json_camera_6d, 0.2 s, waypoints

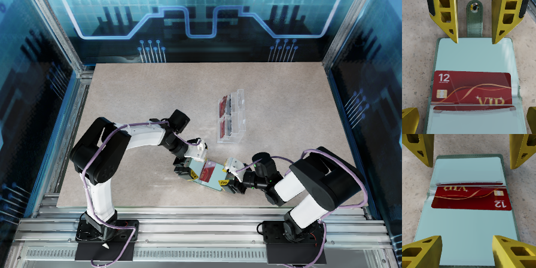R 82 155 965, -80 -1 59, 35 -81 46, 41. L -4 114 972, 66 58 47, -35 80 -49, 91. Camera 933, -1 -51 -86
{"right": {"position": [0.082, 0.155, 0.965], "rotation": [-0.480, -0.582, -0.656, 0.350, -0.813, 0.464], "gripper": 0.041}, "left": {"position": [-0.004, 0.114, 0.972], "rotation": [0.662, -0.160, -0.733, -0.350, 0.798, -0.491], "gripper": 0.091}}

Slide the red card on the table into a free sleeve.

{"right": {"position": [0.084, 0.157, 0.967], "rotation": [-0.496, -0.590, -0.637, 0.356, -0.807, 0.471], "gripper": 0.042}, "left": {"position": [0.002, 0.117, 0.972], "rotation": [0.654, -0.155, -0.740, -0.356, 0.800, -0.482], "gripper": 0.091}}
